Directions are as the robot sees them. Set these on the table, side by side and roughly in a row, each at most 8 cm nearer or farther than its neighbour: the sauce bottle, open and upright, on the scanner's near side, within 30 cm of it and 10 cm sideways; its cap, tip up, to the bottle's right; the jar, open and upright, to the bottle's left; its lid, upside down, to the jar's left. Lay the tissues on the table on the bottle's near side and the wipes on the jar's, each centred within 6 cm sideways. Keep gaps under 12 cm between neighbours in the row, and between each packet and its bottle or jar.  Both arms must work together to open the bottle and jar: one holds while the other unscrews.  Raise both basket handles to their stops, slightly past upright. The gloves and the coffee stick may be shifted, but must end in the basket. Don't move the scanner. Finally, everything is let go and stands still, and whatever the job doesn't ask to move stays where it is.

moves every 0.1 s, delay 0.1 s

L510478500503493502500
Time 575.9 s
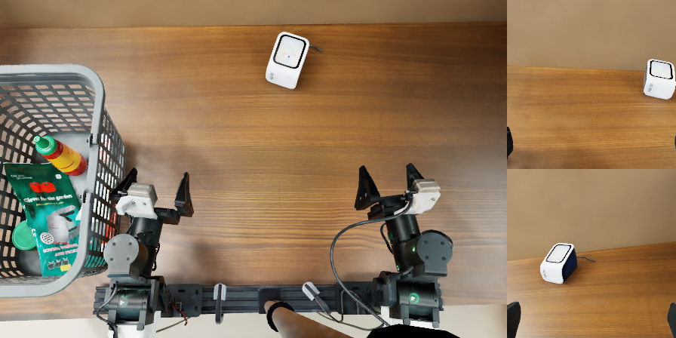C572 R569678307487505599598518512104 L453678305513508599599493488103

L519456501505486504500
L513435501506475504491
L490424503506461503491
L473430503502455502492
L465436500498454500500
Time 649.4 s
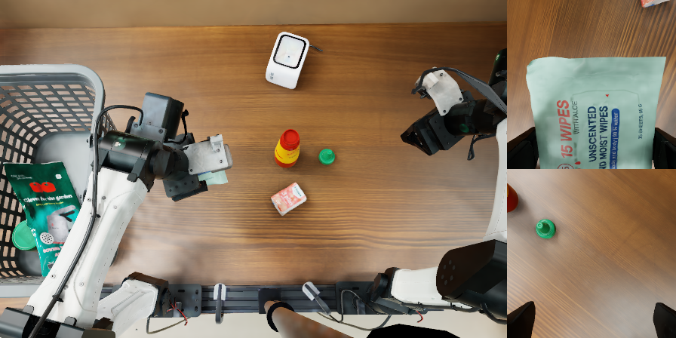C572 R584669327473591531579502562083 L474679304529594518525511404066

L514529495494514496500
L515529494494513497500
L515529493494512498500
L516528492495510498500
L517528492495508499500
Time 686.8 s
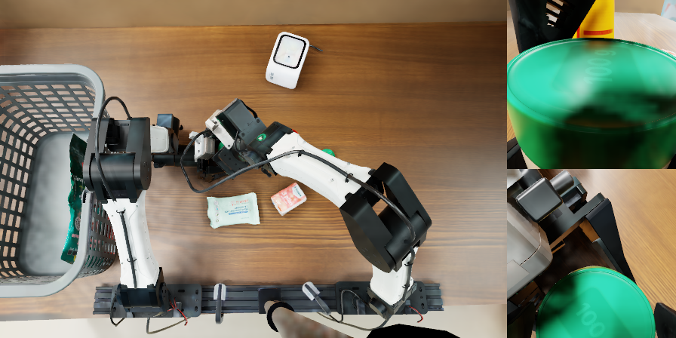C572 R487709327464589528562501578083 L491718326599512501501499400068

hold
R500500500500500500474
R500500500500500500474
R500500500500500500488
R500500500500500500490
R500500500500500500490
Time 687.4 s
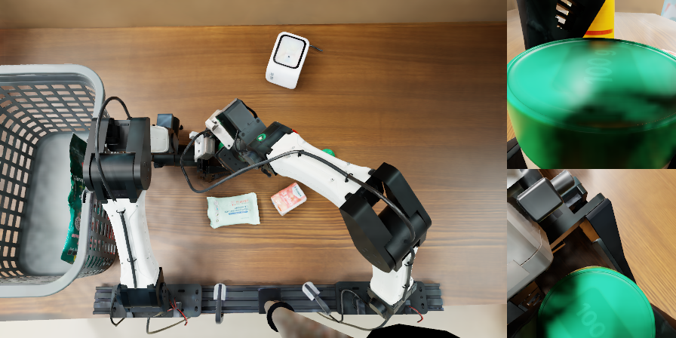C572 R487709327464589528562500579068 L491718326599512501501499400068

R500500500500500500490
R500500500500492500490
R500500500500483500490
R499500499500475500490
R498500497500469500490
R498500496500466500490
R498500496501465501490
R498500496501465502490
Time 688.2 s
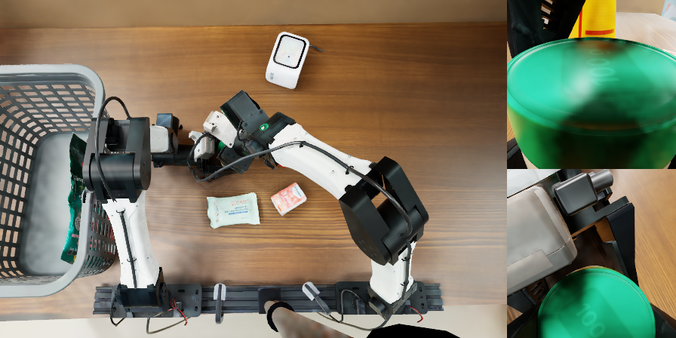C572 R487709327460590517541501591068 L490718327599512501501499400068

R498500496501465502490
R498499495500466502490
R498499495500466503490
R498499496501466503490
R498499496501466504490
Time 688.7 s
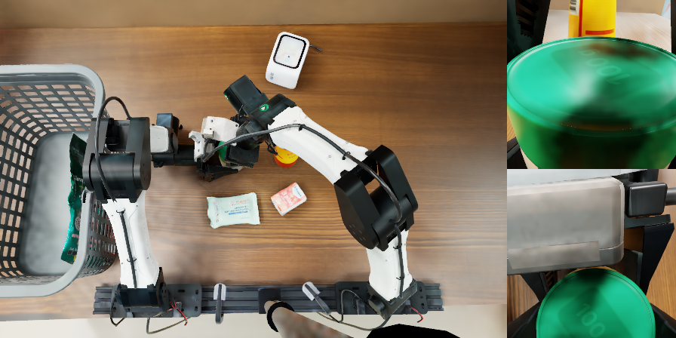C572 R487709327457591500504502600068 L490718327599512501501499400068

R498499496501467504490
R498499496500467504490
R498499496500467505490
R498499496500467505490
R498499495500467506490
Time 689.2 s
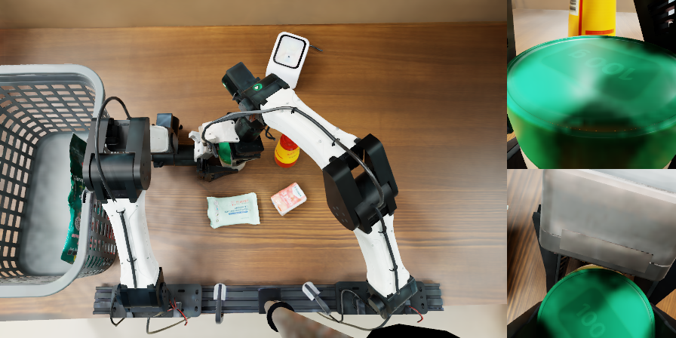C572 R487709327462591483467504594068 L490718327599512501501499400068

R498499496500468506490
R498499496500469506490
R498499497499469506490
R498491497499478506490
R498484497499486506490
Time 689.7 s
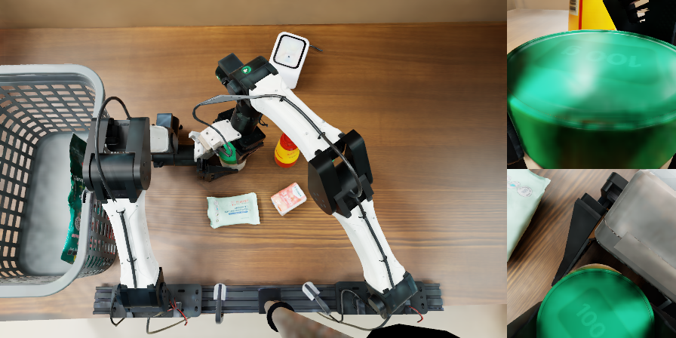C572 R487708327471590469435505576068 L490718327599512501501499400068

R502470497500495510490
R505460496500500514490
R509452493499503517490
R513442494501506522490
R515441495502508526490
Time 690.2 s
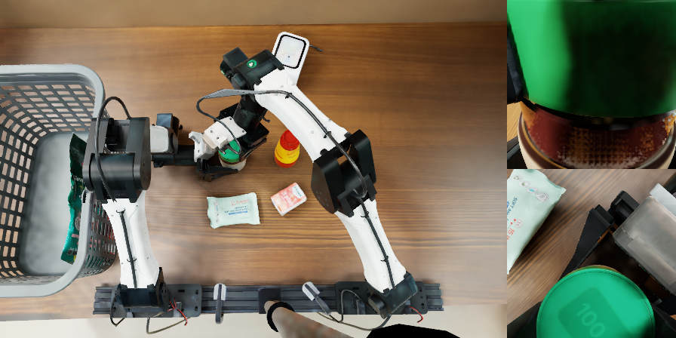C572 R488702327464588469431497573068 L490718327599512501501500400068

R515449494501509527490
R514458491499508528490
R513463489498508528490 L500500500500500500514
R513465488496508528490 L500500500500500500509
R513462488496509528490 L500499500500500500522
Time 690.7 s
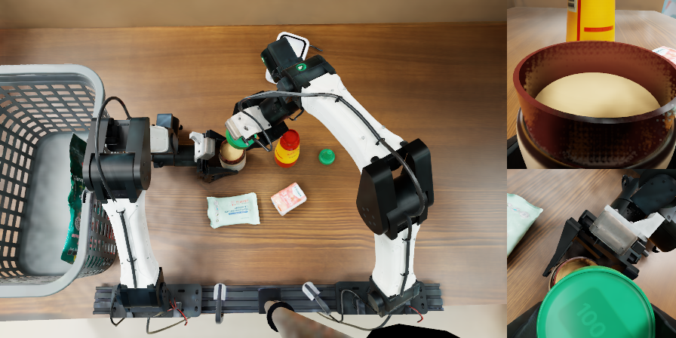C572 R493689330434573483446470579068 L490719326599514501501500400074

R513461488497509529490 L500495502500499498515
R514461487496508529490 L500495502500499498508
R515463486495507528490 L500494501
R516465485494507528490 L500495501
R516467484493507527490 L500495501
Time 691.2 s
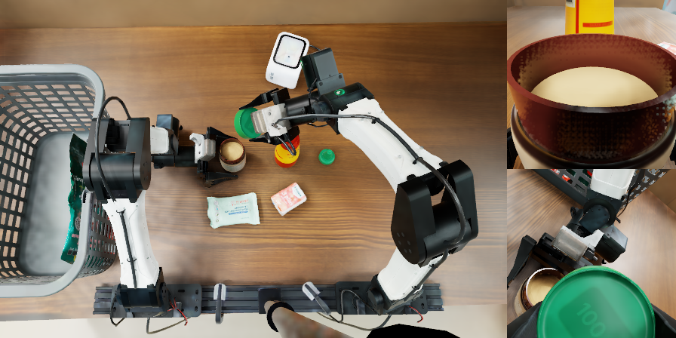C572 R497680333411546499471448580068 L490720326599514501501501400092

R516471482490505524490 L499480501499496498500
R516476481487504521490 L498466501499492497500
R515482482487503519490 L497452501495489496500
R515485483487503517490 L497445501487488494500
R515487485486503516490 L496448500480488493500
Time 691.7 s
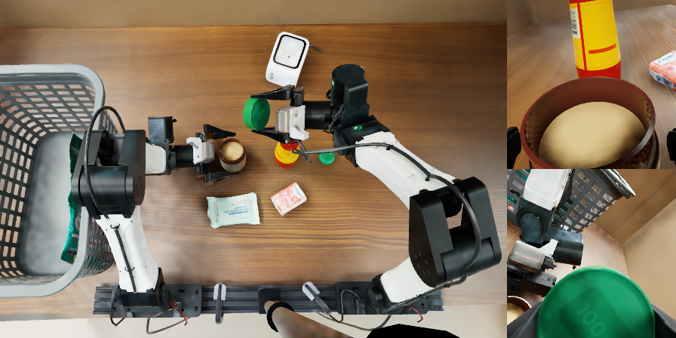C572 R501669333402515510498437577068 L490710327599511511509517402092

R516488487486503515490 L496455500478488493500
R513495489471502511490 L496455502482487494500
R509506491455500508490 L497453504487487495500
R507509492450499506490 L498452506492487495500
R506508493449499506490 L502452505497490496500
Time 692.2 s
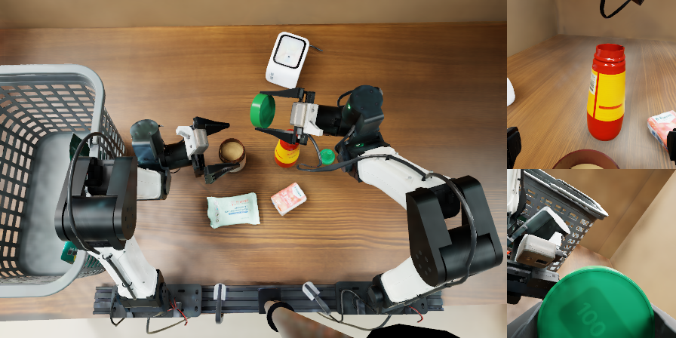C572 R503663332401500513512454588068 L489692326597506525525500403092

R506508493448499506490 L506454503499492496500
R506508494450499506490 L510456501502495497500
R506508494461499504490 L507468501503496498500
R506508494467499504490 L505472500504497499500
R506508494471499503490 L504475500504497500500
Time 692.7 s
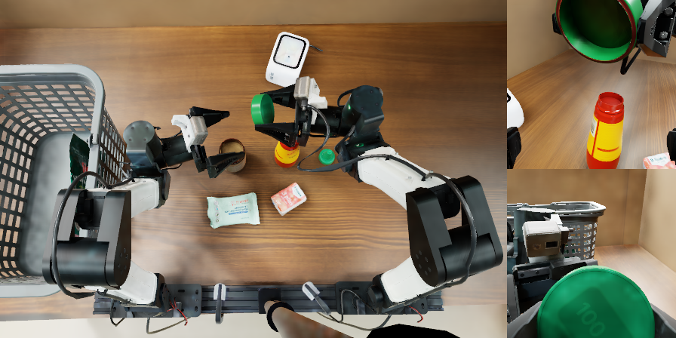C572 R503664331401500513513506599068 L492677326595503532532495405092

R506508494473499503490 L505474498505498500500
R506509494476499502490 L504474499507498500500
R506509494479499501490 L504478500507498500500
R506509494482499501490 L503481500506498501500
R506509494484499501490 L503482500506499501500
